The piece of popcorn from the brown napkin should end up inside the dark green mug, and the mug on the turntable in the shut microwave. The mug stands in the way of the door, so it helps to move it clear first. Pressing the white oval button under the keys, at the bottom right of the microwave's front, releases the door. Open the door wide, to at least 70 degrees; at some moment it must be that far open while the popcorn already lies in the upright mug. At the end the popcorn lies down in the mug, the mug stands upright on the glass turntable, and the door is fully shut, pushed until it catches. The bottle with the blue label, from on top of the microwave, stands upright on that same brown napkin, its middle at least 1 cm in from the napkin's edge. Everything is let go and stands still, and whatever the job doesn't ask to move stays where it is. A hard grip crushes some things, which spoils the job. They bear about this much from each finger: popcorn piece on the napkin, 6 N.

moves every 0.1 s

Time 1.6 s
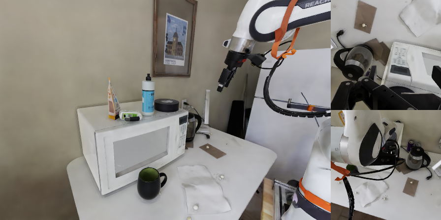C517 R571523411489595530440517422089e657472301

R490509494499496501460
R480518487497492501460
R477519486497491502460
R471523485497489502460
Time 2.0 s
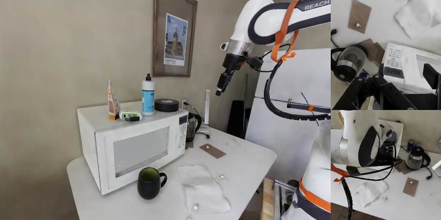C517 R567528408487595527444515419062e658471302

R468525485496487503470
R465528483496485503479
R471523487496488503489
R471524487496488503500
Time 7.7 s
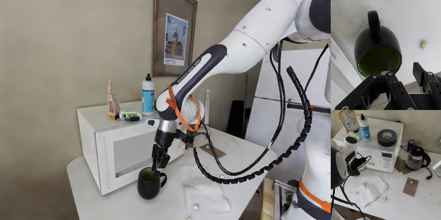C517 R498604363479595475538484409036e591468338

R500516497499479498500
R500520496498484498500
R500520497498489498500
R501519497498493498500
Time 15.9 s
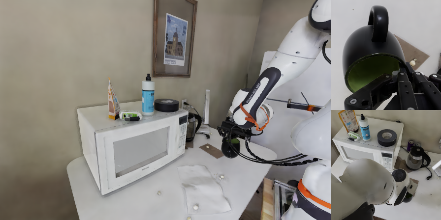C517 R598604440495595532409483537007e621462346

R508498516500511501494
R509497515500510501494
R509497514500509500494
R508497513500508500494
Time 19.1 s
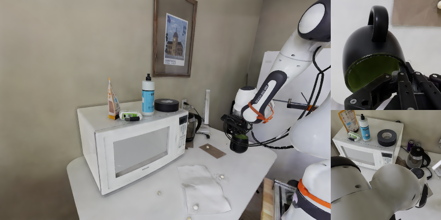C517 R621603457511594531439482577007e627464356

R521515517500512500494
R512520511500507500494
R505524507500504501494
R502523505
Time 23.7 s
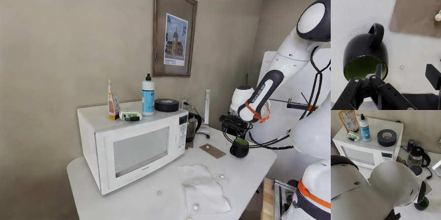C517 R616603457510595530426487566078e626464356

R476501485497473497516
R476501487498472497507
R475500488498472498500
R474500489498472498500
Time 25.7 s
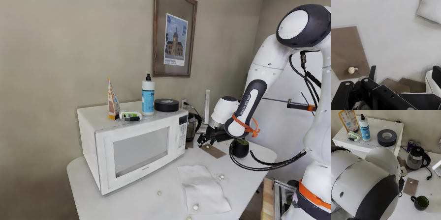C517 R569616439486595529410500456089e612469364

R475524505505496504500
R469528505507495505500
R465533503507494505500
R469533503506495504500
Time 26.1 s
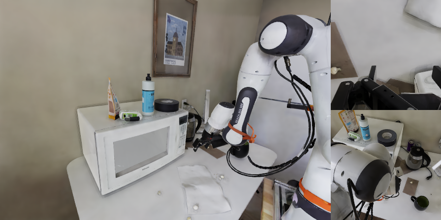C517 R560622437480593533413499452089e600474367

R474529511507496502500
R480522519508497501500
R483516523509497500500
R485512522508498500500
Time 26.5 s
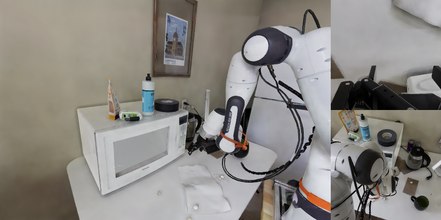C517 R553627438479591537414500450089e588480368

R487510520507498500500
R490509518506498500500
R492508517506498500500
R494508516506498500500
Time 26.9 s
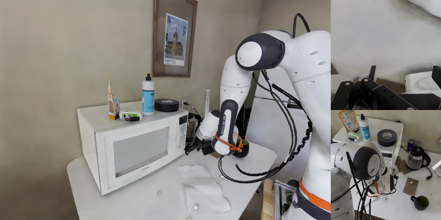C517 R550629441479589540414502449089e583483368

R494508515506498500500
R493508514506498500500
R495506512505498500500
R497505511504499500500
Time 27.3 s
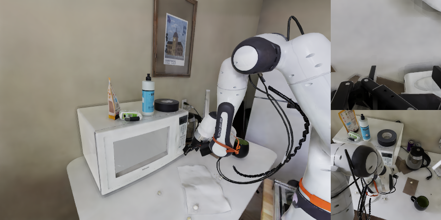C517 R548630442479589542414504449089e580486367

R500504510504499500500
R501503510504499500500
R501503509503499501500e495508505
R501503508503498501500e496507505
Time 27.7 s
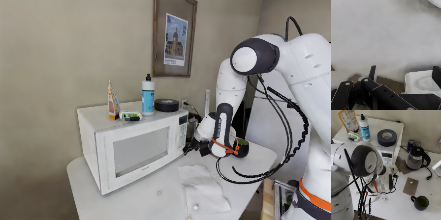C517 R548630443479588543414504449089e579486367

R501503507
R501503506
R501502504
R501500503
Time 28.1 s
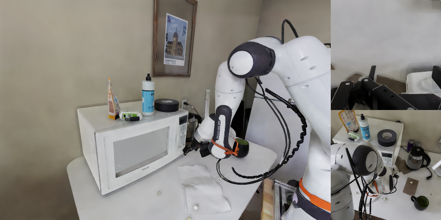C517 R548631445478587544415505448089e578488368

hold
hold
R499499498
R498499497
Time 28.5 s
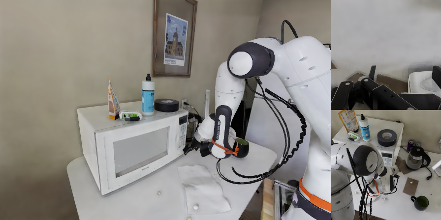C517 R548631446478587544415505448089e578488369

R498499497
R499499497
R499499498
hold
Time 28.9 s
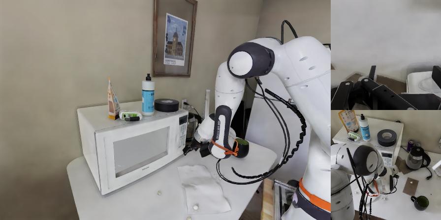C517 R548631445478587544415505448089e578488369

R500498499
R500498499
R501498499
R500498499
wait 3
R502500498
R502501498
R502501498
R498501502
R495501507
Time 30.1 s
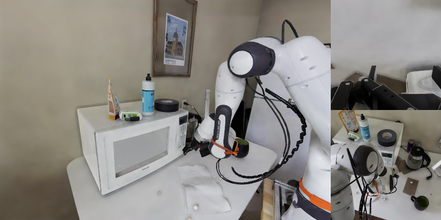C517 R548631445478587544415505448089e578488369

R491500511501501500500
R489501516
R487502518
R486504519
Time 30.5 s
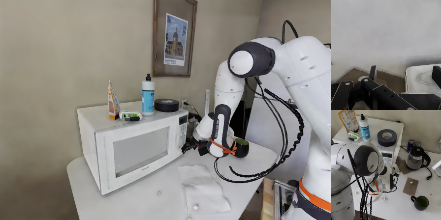C517 R545630447477587545415504448089e578488369

R486505520
R484505523502501500500
R485505521
R485504520
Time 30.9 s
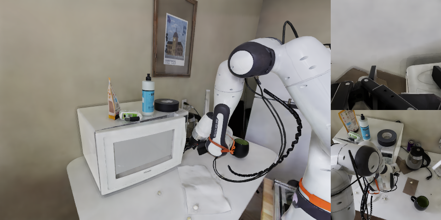C517 R545630448478587544415505448089e579488370

R485504520
R485504520
R494498509501500500500
R503492499500500499500
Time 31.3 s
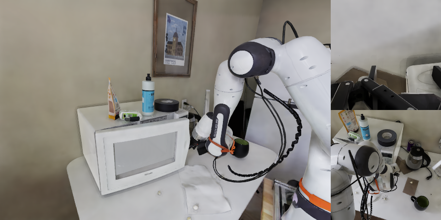C517 R545630448478587544415505448089e579488369

R505491496
R514474485497500498500
R521457476495501498500e545453474
R520437478493501497500
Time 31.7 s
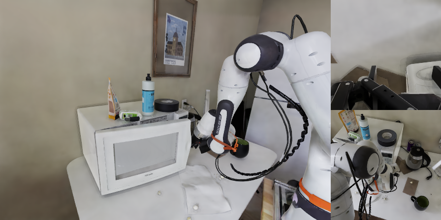C517 R548625445479588542414504449089e585482366

R518423480491501497500
R512419485490501498500
R511434490493500498500
R512434492494500497500e556469453
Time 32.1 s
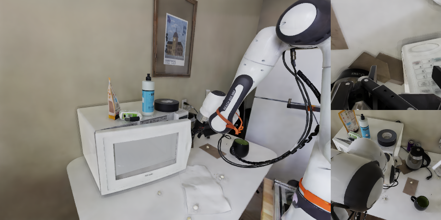C517 R550604443481592535414502449089e607467356

R510435490493499497460
R504431488492498497460
R499426488492496497460
R495422490493496497460
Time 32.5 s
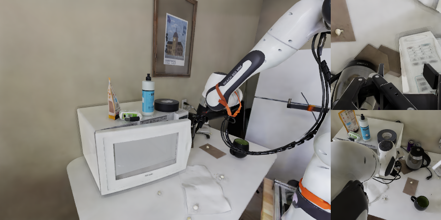C517 R552583440483594529415501447062e618461341

R491422492493495497460
R488423493493494497460
R473433487492493496460
R458443482492493496462
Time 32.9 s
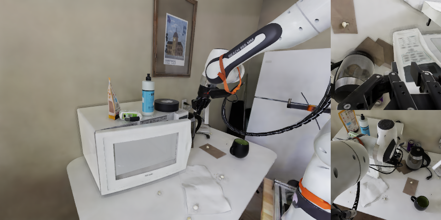C517 R550559436486596523419502441023e625460330

R448465479492494496472
R445484480492496496482
R448498483492499496491
R458505491493501497500
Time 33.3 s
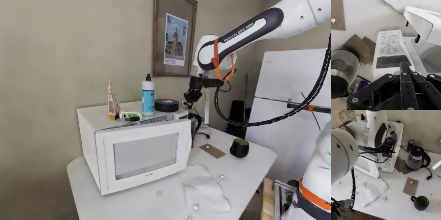C517 R537551428488598517424502436000e623460330

R462507495494502497500
R466506498494502498500
R468505498495502498500
R471504498496502498500
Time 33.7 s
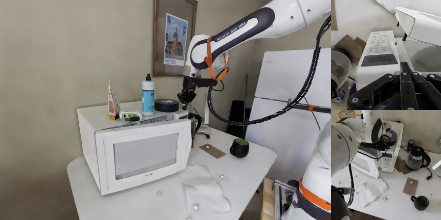C517 R529552425489598514425501434000e620460333

R474504498496503498500
R477504499496503498500
R479503500496503498500
R480503501497503498500
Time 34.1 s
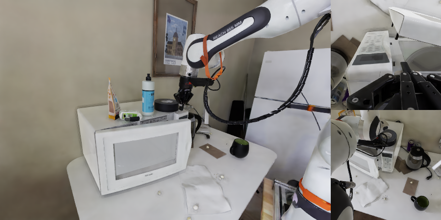C517 R526552423490599512425501434000e618460335

R480504501497503498500
R481504501497503498500
R483504502497503498500
R486504503498503499500
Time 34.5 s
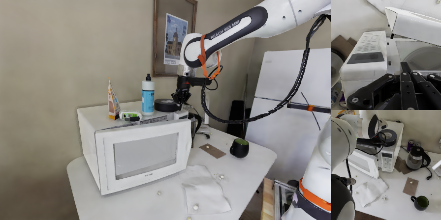C517 R523552422491599511425500434000e617460336

R488504504498503499500
R490504504498503499500
R490504504498503499500
R490504504498503499500
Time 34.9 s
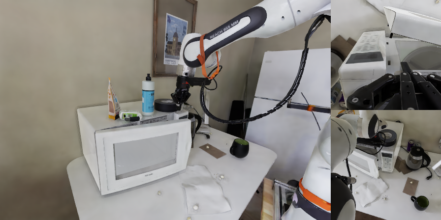C517 R522552422491599511425500434000e616460336

R491504504498502499500
R494503504
R497502504
R500500503
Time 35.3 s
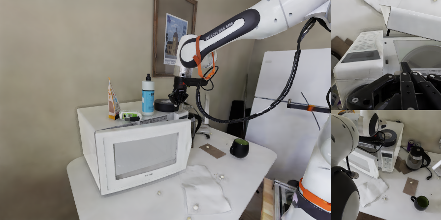C517 R520553423492599509424499435000e614461339

R502499501
R503498500
R502498499
R502499499
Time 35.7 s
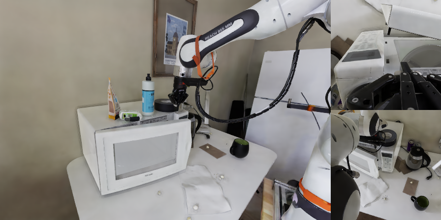C517 R520553423492599509424500435000e613461340

R502499498
R502499498
R502499498
R502499498
R502499498
R502500498
R502500499
R502501499
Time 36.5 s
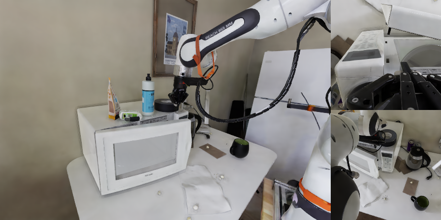C517 R520553423492599509424500435000e614461339

R502502499
R502502499
hold
hold
hold
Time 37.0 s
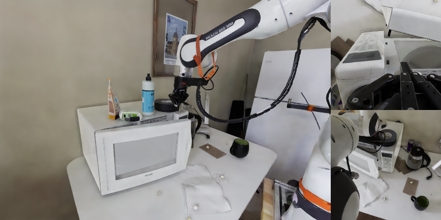C517 R520553422492599509424500435000e614461339

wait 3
R503513496
R506525491
R505538491
R503544494
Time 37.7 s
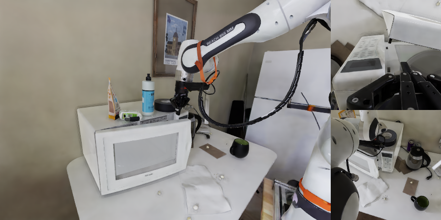C517 R523560421493599508424500435000e614461339

R505535482
R507525472500500500500
R506514470
R507504464
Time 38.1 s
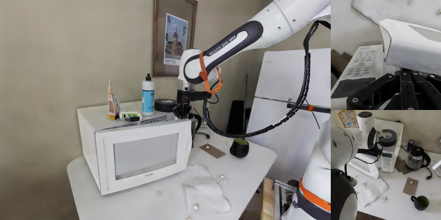C517 R525568414494600507424500435000e615461337

R509498459501500501500
R511497453500501501500
R508497462
R507498460
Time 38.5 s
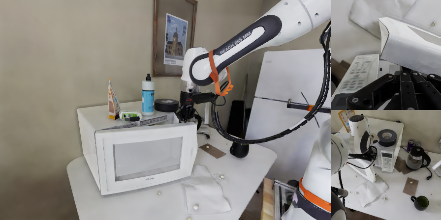C517 R529568403495600508424502435000e621460330

R505498457
R504499451498500501500
R502499460
R501499458
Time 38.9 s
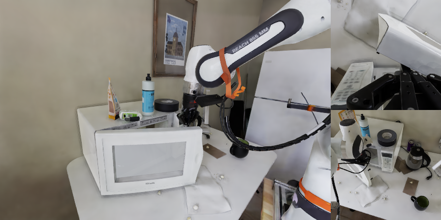C517 R530568391495600508424501435000e626460323

R501498456
R500498456
R500498456
R500498458498501499500
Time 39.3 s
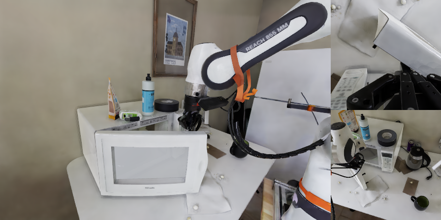C517 R530568381495600508424501435000e630460319

R500498466
R499498474
R498498480
R498499483
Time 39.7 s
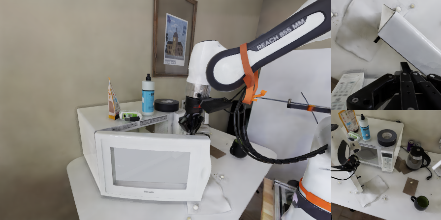C517 R530568373495600508424502435000e633461316

R497499483
R497499483
R497498482
R497498482
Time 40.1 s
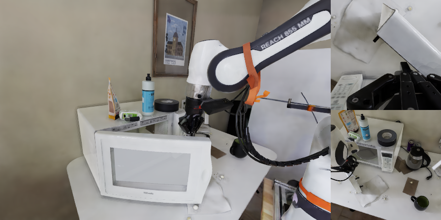C517 R530568370495600508424502435000e634461315

R497498482
R497499482497501500500
R496499481497501500500
R496499481
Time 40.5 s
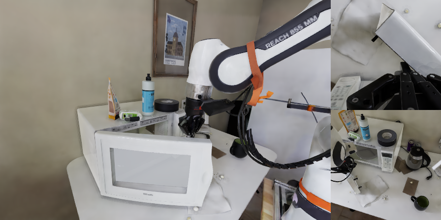C517 R529568367495600507423501436000e635462314

R496498481
R496498482
R496498482
R496499482
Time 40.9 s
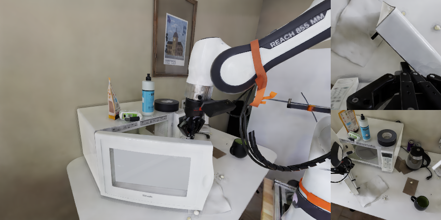C517 R529568364495600507423501436000e636462314

R494499476
R492499470497500499500
R488499460497500499500
R483499450496500499500
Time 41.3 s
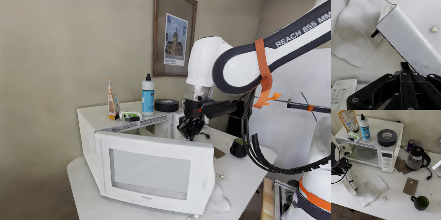C517 R528568360496600508423502436000e636462313

R478498442496499499500
R472498434495499499500
R466498428494499499500
R462498425494499499500
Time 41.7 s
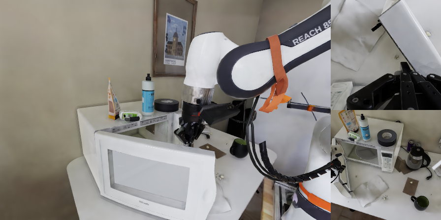C517 R524568350496599509423503437000e636462312

R465499437493498499500
R464500442493499498500
R464501453493500497500
R463501458493500497500
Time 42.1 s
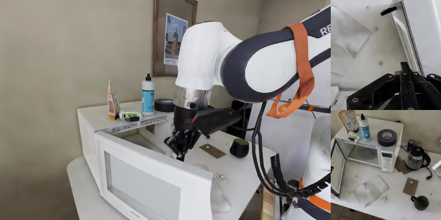C517 R517568334495600507423501436000e633462313

R467501465494500497500
R469501468495500496500
R471501473495500496500
R473500476496500496500
